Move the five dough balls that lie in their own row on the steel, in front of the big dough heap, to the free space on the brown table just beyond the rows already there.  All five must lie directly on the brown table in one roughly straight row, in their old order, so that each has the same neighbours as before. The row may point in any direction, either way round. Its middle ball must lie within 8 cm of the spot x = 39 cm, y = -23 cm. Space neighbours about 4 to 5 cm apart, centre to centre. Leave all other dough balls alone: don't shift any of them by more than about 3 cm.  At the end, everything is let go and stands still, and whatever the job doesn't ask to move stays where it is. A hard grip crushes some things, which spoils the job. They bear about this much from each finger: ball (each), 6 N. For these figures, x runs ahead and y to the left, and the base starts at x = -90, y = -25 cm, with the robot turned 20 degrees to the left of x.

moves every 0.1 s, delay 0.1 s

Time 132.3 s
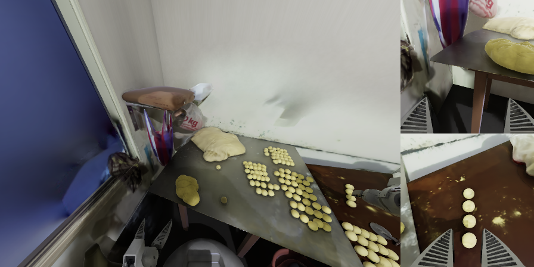C533 R703640324548575546570500429045e614589225 L452663307502541591600499499119e442568167 E500533

R499503498
R499503498
R499502498
hold
hold
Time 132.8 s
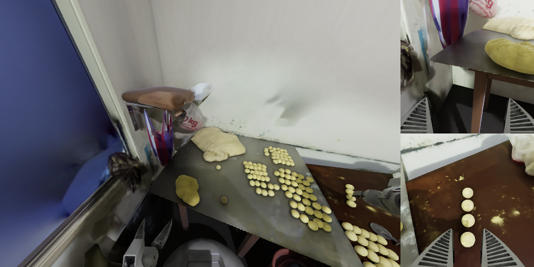C533 R703641323548575546570499429045e614589224 L452663307502541591600499499119e442568167 E500533

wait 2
R497501505501499501500e500500501
R489503518502497501500e499502505
R477505537503493502500e498504512
R466503556506489502500e497506518
R455501570507485502500e496507523
R441499581508482502500e495507528
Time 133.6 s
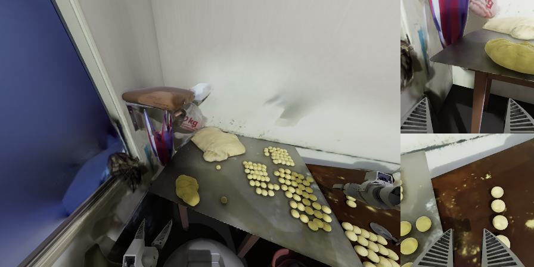C533 R689645340538575555579505439045e613590229 L452663307502541591600499499119e442568167 E500533

R429493589510479502500e495507531
R417488593510476502500e494506534
R406483591510474501500e494504537
R396476586511472500500e494502538
R389474576510469500500e494499538
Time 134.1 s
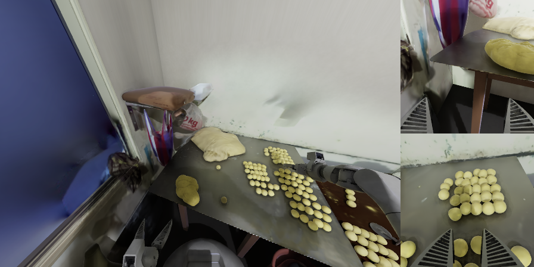C533 R643645382505567574597515479045e610593244 L452663307502541591600499499119e442568167 E500533

R385473563509468498500e495497539
R386472548508467497500e495495538
R388475532507466496500e496493537
R396480517505467494500e497491535
R407486503503468493500e498489532
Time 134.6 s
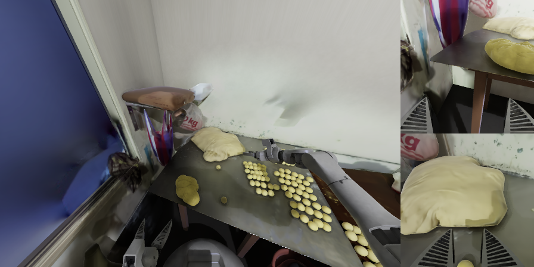C533 R580639403461560570590512541045e607592261 L452663307502541591600499499119e442568167 E500533

R421491492502469492500e499488529
R436497484501471491500e499488526
R450501479500474491500e500488522
R465504477499478491500e501488519
R477505478499481491500e501489516
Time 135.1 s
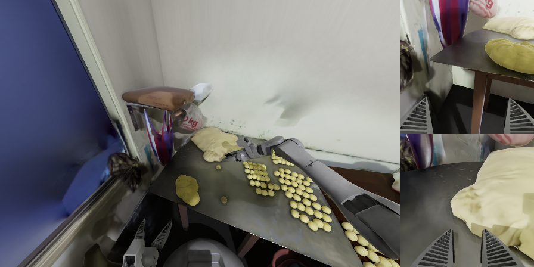C533 R543643391439568541557503582045e605587274 L452663307502541591600499499119e442568167 E500533

R487505482499485492500e501491513
R493502488499489494500e501492510
R498500495500494497500e501495506
R501497501e501497503
R502498502
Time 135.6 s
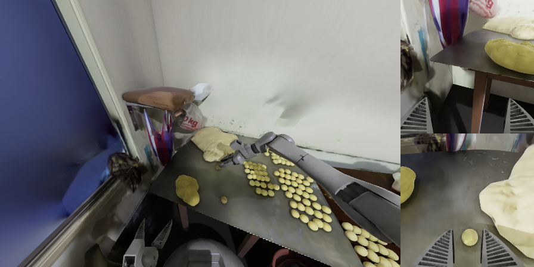C533 R536646382439575526540501592045e606584279 L452663307502541591600499499119e442568167 E500533

R501498502
R501498502
R501498502
R501498502
hold
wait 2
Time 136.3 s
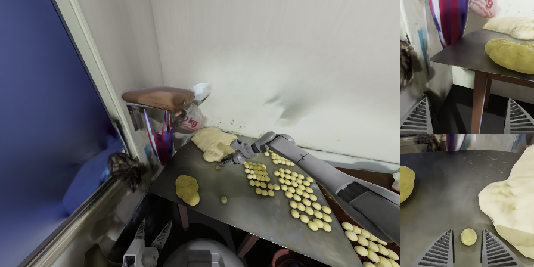C533 R537646383439575526539500592045e606584279 L452663307502541591600499499119e442568167 E500533

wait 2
R498505501
R495511503
R493513504
R493512505
R495508504
R496508503
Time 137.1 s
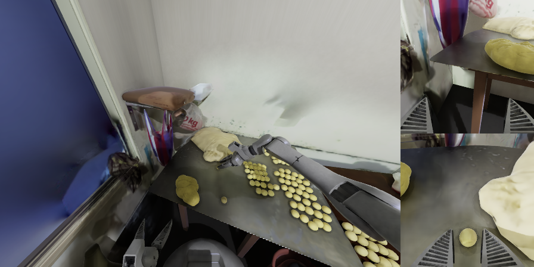C533 R535651384439575526539500592045e603585280 L452663307502541591600499499119e442568167 E500533

R496512503
R496511502
R497508501
R498507501
R499507500500500500490
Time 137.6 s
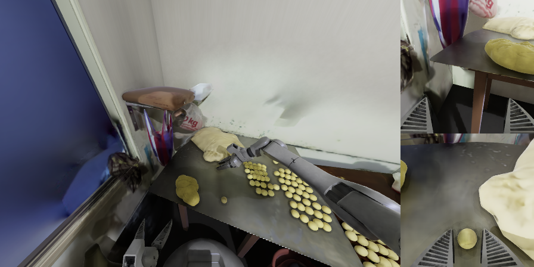C533 R534656385439575526539500592045e601586280 L452663307502541591600499499119e442568167 E500533

R499505500500500500490
R499503500500500500485
R499502500500500500491
hold
hold
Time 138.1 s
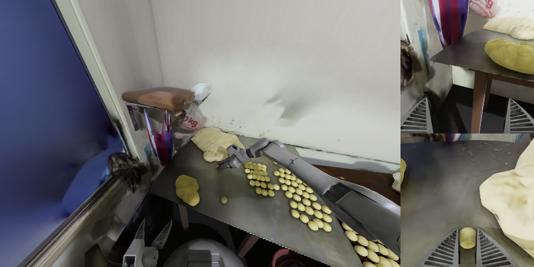C533 R533657385439575526539500592026e601587280 L452663307502541591600499499119e442568167 E500533

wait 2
R501494499
R503487499
R514469494
R524454489
R519472491
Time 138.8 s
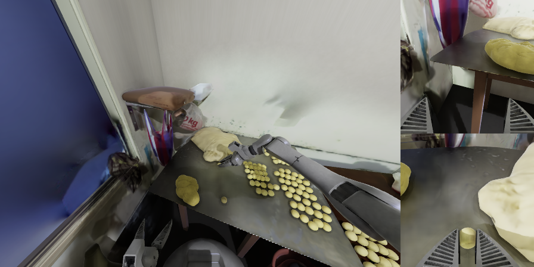C533 R536648384439575526539499592026e604585279 L452663307502541591600499499119e442568167 E500533

R508495495
R500501496
R499501497
R499500497
R499500497
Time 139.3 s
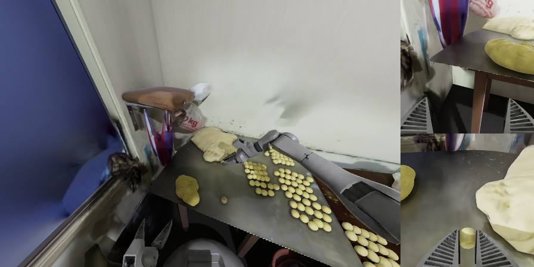C533 R540644383439575527539499592026e608583278 L452663307502541591600499499119e442568167 E500533

R499501498
hold
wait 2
R500498502500501501500e500501499
R500494508501504503500e499503497
R501490516503509505500e498506494
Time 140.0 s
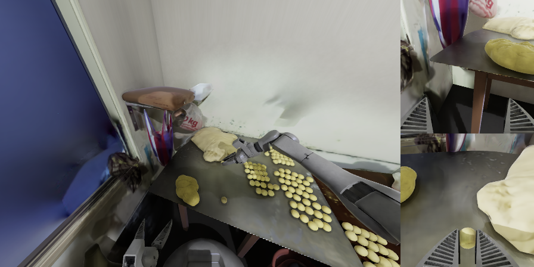C533 R540643383439574527540500592026e608583278 L452663307502541591600499499119e442568167 E500533

R503488521504513507500e497509490
R508486524504516509500e496511487
R518485526503519510500e495513484
R531487526502523511500e495515481
R546491523501527511500e495516476
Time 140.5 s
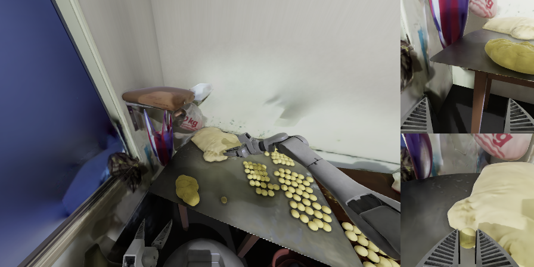C533 R547632398439561551565501576026e606587272 L452663307502541591600499499119e442568167 E500533

R562498516500529510500e496516471
R577506506498531510500e496515467
R592514493496532509500e497514464
R603522477494533507500e498513461
R611529460492534505500e498511458
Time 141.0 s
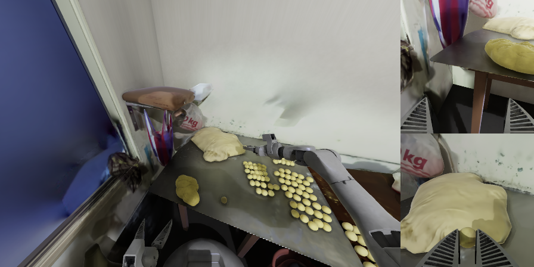C533 R588629405467552579594516529026e605594257 L452663307502541591600499499119e442568167 E500533

R614534443490533503500e499508456
R613535427489532501500e500505455
R609533414489530500500e500502455
R601530404488528499500e500499456
R591525398487526498500e500497458
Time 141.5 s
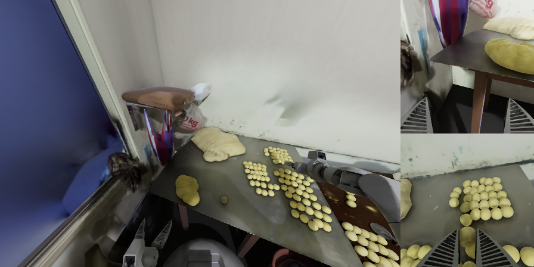C533 R650640373513564576593519468026e606596237 L452663307502541591600499499119e442568167 E500533

R580517399488523497500e500495461
R567510404489520496500e500493464
R554505413490517496500e500493469
R541502427491513497500e500493475
R529500446494509497500e500495482
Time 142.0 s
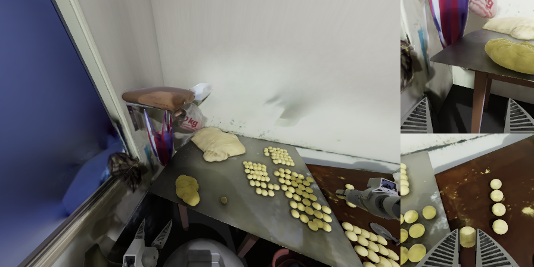C533 R688644326542574553575505434026e607594220 L452663307502541591600499499119e442568167 E500533

R516500468496505498500e499497489
R506501486498503499500e500499495
R502500496
hold
hold
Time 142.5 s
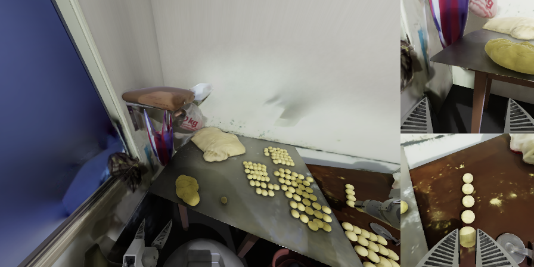C533 R694644314547575546570500429026e607592215 L452663307502541591600499499119e442568167 E500533

hold
hold
R502505503
R504511505
R506513505e506494497
R507511506e507493497
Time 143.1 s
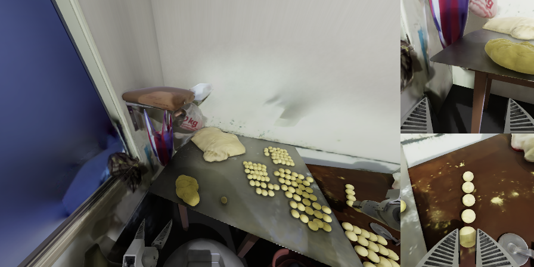C533 R694647316547575546570500428026e607592215 L452663307502541591600499499119e442568167 E500533

R507512504
R507512504
R505508503
R505507504
R504510504
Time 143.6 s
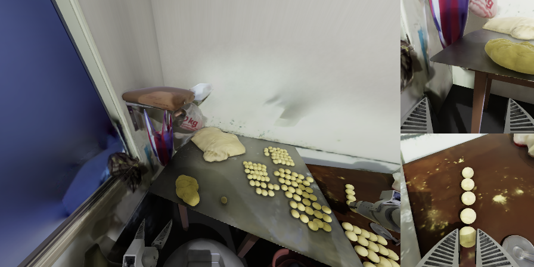C533 R697653318547575546570500428026e608591215 L452663307502541591600499499119e442568167 E500533

R504509503
R503507503
R503506503
R502504503
R502502502
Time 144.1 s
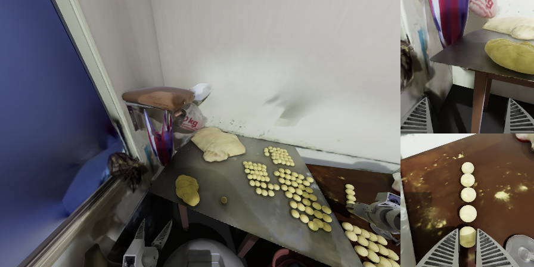C533 R697657318547575546570500428026e608591216 L452663307502541591600499499119e442568167 E500533

R501501502500500500521
R501500501500500500521
R501499501500500500512
hold
hold
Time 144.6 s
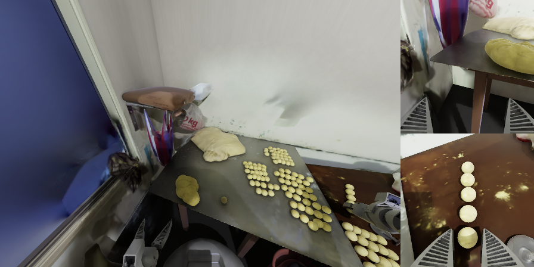C533 R698658319547575546570500428045e608591216 L452663307502541591600499499119e442568167 E500533

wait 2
R499489499
R497478497
R490462493
R486452486
R481450482
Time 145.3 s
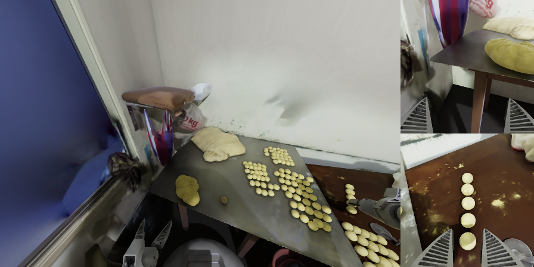C533 R696645317548575546569500428045e609590215 L452663307502541591600499499119e442568167 E500533

R478453480e507486478
R486474489e507486480
R499494493
R500500498
hold
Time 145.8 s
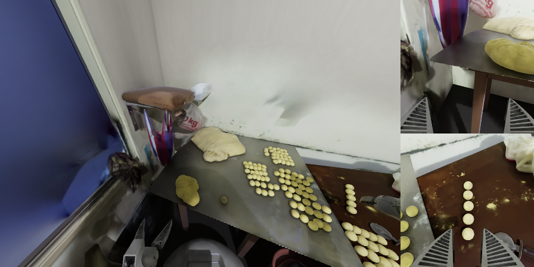C533 R690630311547575546570500428045e611587210 L452663307502541591600499499119e442568167 E500533

hold
hold
hold
hold
hold
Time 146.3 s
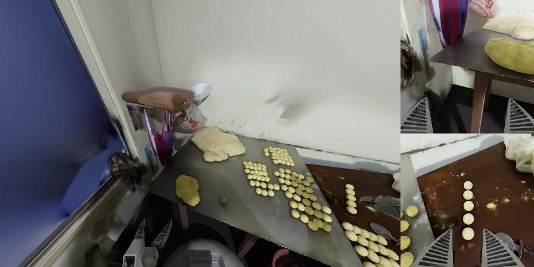C533 R690630311547575546570500428045e611587210 L452663307502541591600499499119e442568167 E500533

hold
hold
hold
hold
hold
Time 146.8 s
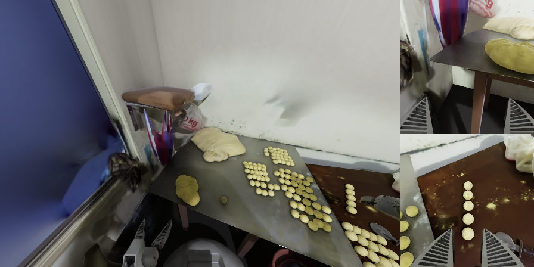C533 R690630311547575546570500428045e611587210 L452663307502541591600499499119e442568167 E500533

hold
hold
hold
hold
hold
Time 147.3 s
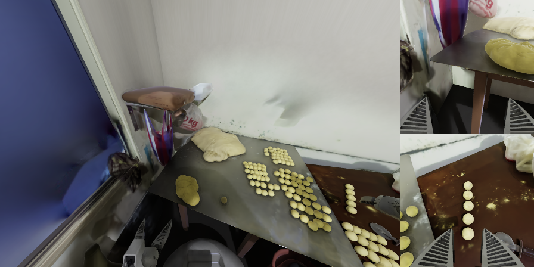C533 R690630311547575546570500428045e611587210 L452663307502541591600499499119e442568167 E500533

done
